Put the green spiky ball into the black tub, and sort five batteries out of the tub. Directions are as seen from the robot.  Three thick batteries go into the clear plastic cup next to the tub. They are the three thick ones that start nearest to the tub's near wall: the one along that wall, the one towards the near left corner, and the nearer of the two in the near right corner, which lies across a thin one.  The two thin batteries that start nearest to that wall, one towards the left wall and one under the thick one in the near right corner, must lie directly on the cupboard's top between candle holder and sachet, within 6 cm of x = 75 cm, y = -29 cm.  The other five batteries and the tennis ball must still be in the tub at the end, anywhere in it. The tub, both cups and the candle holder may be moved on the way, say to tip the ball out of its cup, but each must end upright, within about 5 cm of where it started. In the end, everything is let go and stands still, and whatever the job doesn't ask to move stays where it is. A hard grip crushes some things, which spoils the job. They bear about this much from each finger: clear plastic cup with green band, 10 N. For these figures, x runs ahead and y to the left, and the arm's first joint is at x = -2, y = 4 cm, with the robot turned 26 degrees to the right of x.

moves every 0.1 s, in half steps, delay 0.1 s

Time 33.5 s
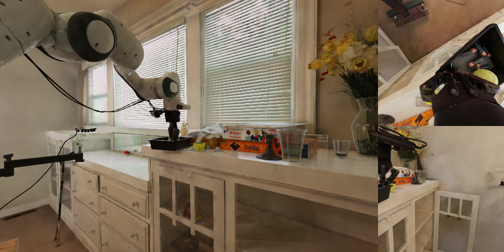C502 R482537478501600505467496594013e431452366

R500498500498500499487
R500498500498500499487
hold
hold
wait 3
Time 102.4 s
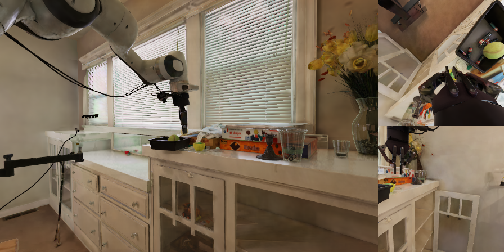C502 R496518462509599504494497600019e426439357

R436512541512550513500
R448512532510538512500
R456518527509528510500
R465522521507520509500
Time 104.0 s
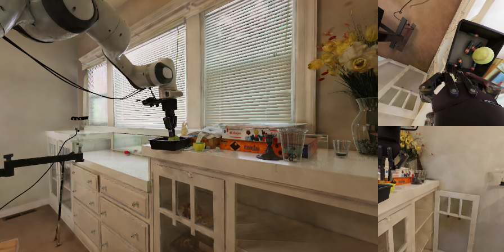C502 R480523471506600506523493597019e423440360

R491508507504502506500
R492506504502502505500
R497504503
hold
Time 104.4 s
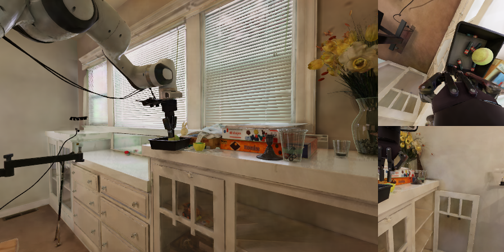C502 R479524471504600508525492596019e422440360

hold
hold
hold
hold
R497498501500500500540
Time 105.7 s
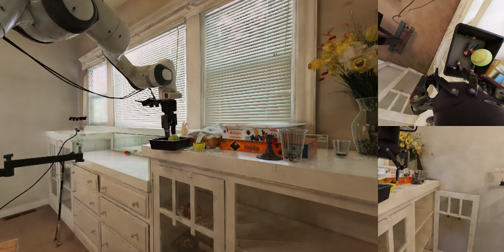C502 R479524472503600509525491596082e422440360

R495546485493500502500
R495564483490500503500
R497574486490500505500
R499570491490500503500
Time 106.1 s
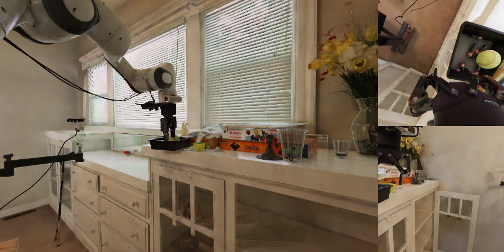C502 R477531470501600505525495597084e423441361

R500562494492500504500
R501550496495500502500
R501538498495500502500
R510522514
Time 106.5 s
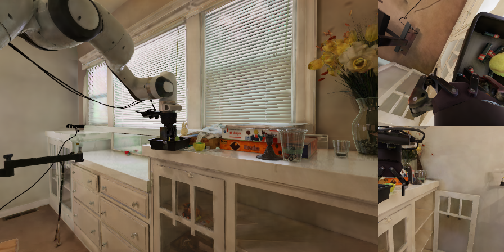C502 R477539468500600501525499597084e424444363

R516510531
R524502547
R527500550
R524502545
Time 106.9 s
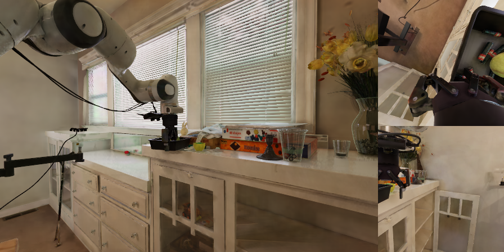C502 R479541471500600501525499597084e425447366

R521504531
R520504516
R520502503
R522498493
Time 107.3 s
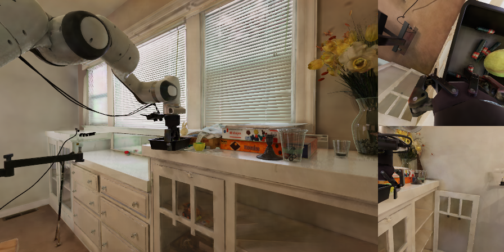C502 R481542475500600501526499597084e427452369

R519496488
R520496486
R519496483
R514496486
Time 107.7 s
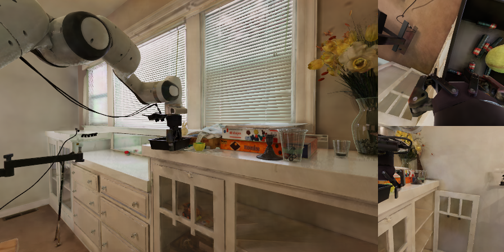C502 R484542474501600501526499596084e427453369

R508496490
R503496492
R500496494
R500496494
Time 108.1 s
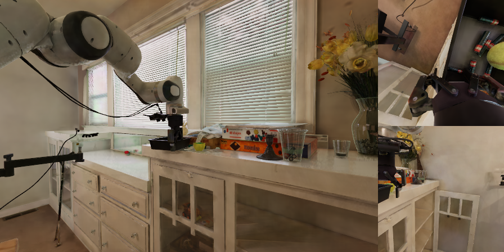C502 R485542473501600501526499596084e428453368

R500496494
R502496494
R501496496
hold
hold
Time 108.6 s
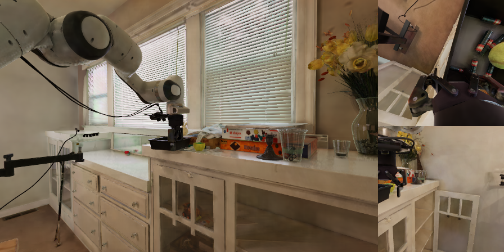C502 R485541472500600500525500597084e428453368

hold
R499502504
hold
hold
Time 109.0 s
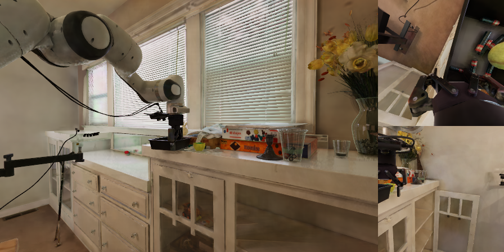C502 R485541472499600500525500597084e428453368

hold
hold
R501502498
R499502496
R498500493
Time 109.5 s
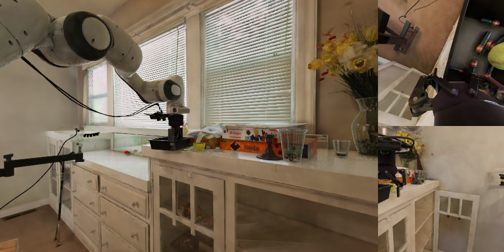C502 R485541472499600500525500597084e428453368

R496500492
R495500490
R494500487
R493500485
R492500482
R490498480
R490496480
R489494477
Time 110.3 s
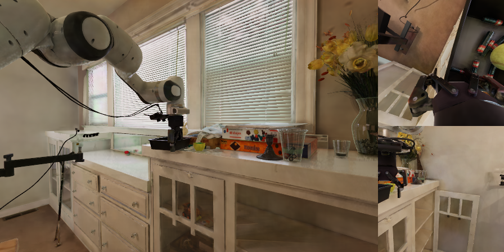C502 R484542471498600499525501597084e428453368

R489494477
R489494477
R489494477
R488494479
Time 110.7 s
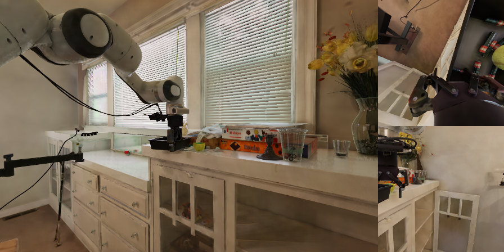C502 R484542470498600499525501597084e428451367

R487494478
R483494481
R481494481
R476494483
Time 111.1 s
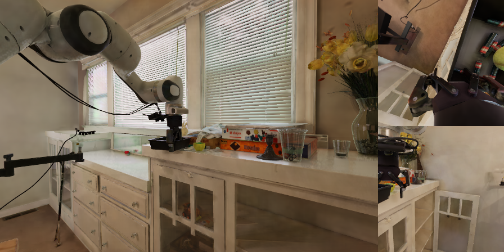C502 R483542470498600499525501597084e427450367

R474494484
R471494485
R471494485
R471494485
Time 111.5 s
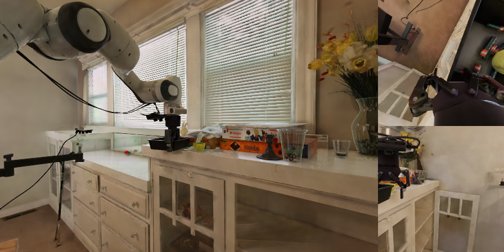C502 R480542470497600500524501597084e427449366

R472494488
R472494488501504496500
R472494488501506496500
R478494486501506496500
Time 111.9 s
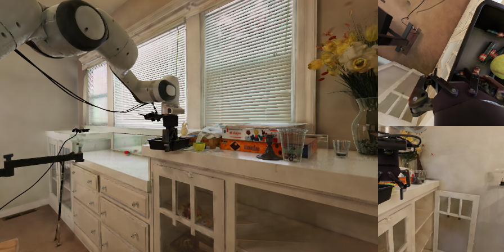C502 R477542470497600500523501597084e426448366

R482494485501506496500
R486494484501506496500
R490496486501506496500
R490496486499506496500
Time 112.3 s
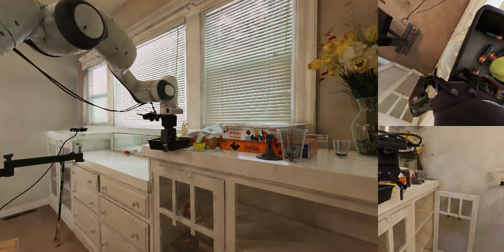C502 R476541470498600500524500597084e425446365

R491498484499504496500
R491502484
R497508484
R502512488
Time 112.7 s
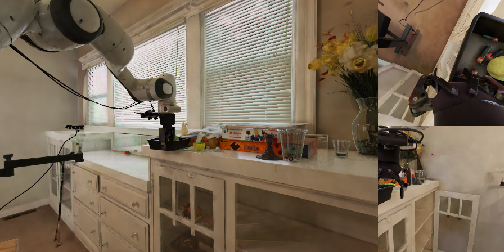C502 R475540469498600501526499597084e424444364

R506510494
R507506498
R506502502
R502500505
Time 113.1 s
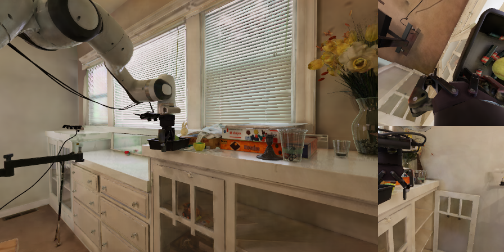C502 R475541467499600500526500597084e423443363

R502500505
R502500505
R502500505
R502500505
R502500505
R502500505
R502500505
R501502503
hold
